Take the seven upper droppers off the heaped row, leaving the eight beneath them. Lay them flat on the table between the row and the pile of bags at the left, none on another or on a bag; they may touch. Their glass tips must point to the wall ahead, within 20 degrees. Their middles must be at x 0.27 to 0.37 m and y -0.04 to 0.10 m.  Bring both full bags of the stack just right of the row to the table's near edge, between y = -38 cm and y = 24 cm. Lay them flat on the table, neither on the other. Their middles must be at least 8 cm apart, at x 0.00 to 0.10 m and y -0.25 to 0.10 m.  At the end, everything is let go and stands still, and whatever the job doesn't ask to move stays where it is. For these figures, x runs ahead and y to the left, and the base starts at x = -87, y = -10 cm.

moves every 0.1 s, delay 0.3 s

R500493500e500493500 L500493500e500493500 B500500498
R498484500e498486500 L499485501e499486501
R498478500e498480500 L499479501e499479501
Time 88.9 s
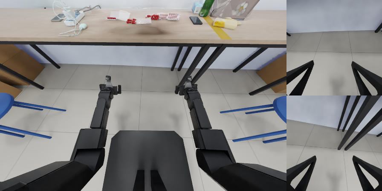C560 R578630347512554583598483497097e580605229 L437629348491553584599513502099e432605231

R499472501e499474500 L500473501e500474501
R499468500e499470500 L500470501e500469501
R499464500e499466500 L500465501e500465501
R498461501e499462500 L500461502e500462501
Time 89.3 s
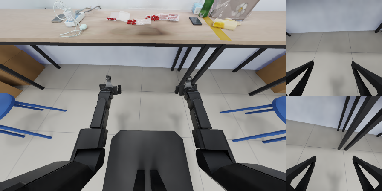C560 R575631349512554583598483497097e577605231 L434630350492553584599513502099e428605233

R498458501e498458500 L500458503e500458501
R499458501e498454500 L499458502e500454501
R500458501e497451500 L499458502e500450500
R499458502e496447500 L500457503e502446501
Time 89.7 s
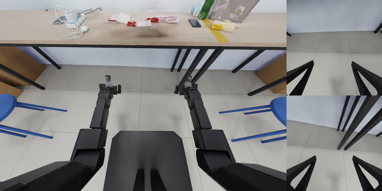C560 R578630348511555583598483498097e581606231 L437629349491554583599512503099e432606232

R498458501e495443499 L501458503e503443500
R499457501e494440499 L501458502e505439500
R499456502e493436499 L501457503e506435500
R499464502e492440499 L501463503e506439500
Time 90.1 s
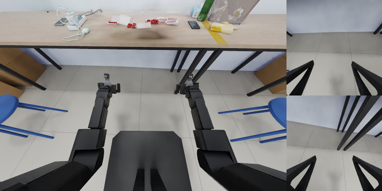C560 R579626347512555583598483497097e583605230 L438625349491555583599512502099e432605232

R499470503e490443499 L501470504e507442500
R499468502e489439499 L501469503e508438499
R499470501e490442499 L501472502e508441499
R499467502e489438499 L501467503e508437500
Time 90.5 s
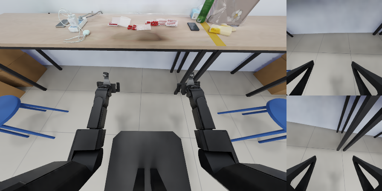C561 R581626341512555583598483497097e586607224 L440625343491554584599512502099e433608226

R499470502e489441499 L501471502e508440500
R499466502e489437499 L501467503e508436500
R499469502e490440499 L501470503e508439499
R499472502e489443499 L501472503e508442499
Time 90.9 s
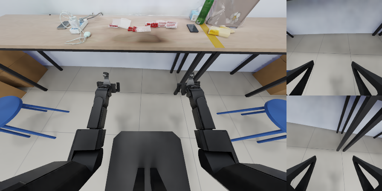C560 R576625344512555583598483497097e581606227 L434624346491554583599512503099e428607229

R499468502e489439499 L501469503e508438499
R499471501e489442499 L501472502e508441500
R499467502e489438499 L501468503e508437500
R499470502e490441499 L501471502e508440499
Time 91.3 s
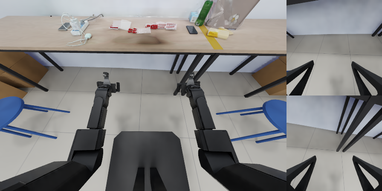C560 R579622348512554583598483498097e584604231 L437622349491554584599512503099e431605232

R499466502e489437499 L501467503e508436499
R499469502e489440499 L501470503e508439500
R499472502e489443498 L501472503e508442499
R499468502e489439499 L501469503e508438499
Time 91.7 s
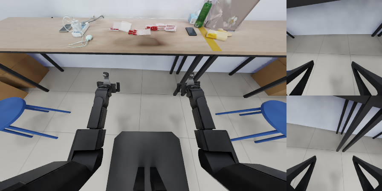C560 R581624345513555583598483496097e585605228 L440623348492554584599512502099e432606231

R499471502e490442499 L500472502e508441499
R499467502e489438499 L501468503e508437499
R499470502e489441499 L500471503e508440500
R499466502e489437499 L501467503e508436499
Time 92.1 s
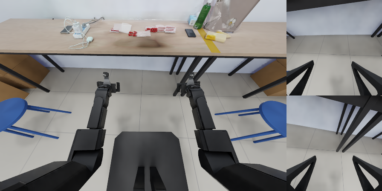C560 R577623349512554583598483497097e582604232 L436622350491554584599512503099e429605233

R499469502e489440499 L500470503e508439499
R499472502e489443499 L501473503e508442499
R499468502e489439499 L500469503e508438499
R499471502e490442499 L500472502e508441499
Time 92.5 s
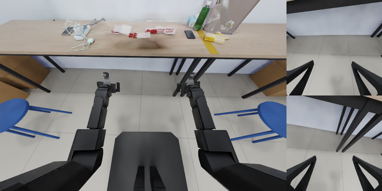C561 R580624342512555583598483497097e586605226 L439623344491555583599512503099e433605227

R499467502e489438499 L501467503e508437499
R499470502e489441499 L500471502e508440499
R499466502e489437499 L501467503e508436499
R499469502e489440499 L500470503e508439499
